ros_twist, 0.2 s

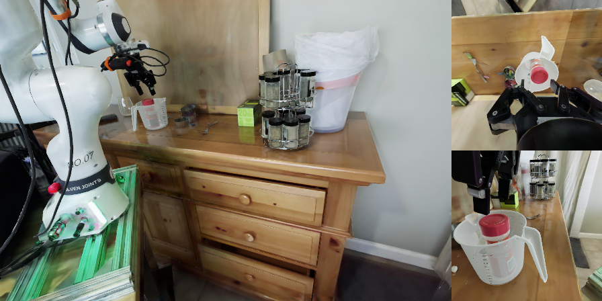R 188 452 163, 17 17 -97, -71 70 0, 69. Camera 217 -590 350, 25 85 -46, 94 -32 -10

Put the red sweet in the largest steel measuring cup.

twist: {linear: {x: 0.132, y: -0.047, z: 0.020}, angular: {x: 0.00, y: 0.15, z: -0.68}}
gripper: {position: 0.068}
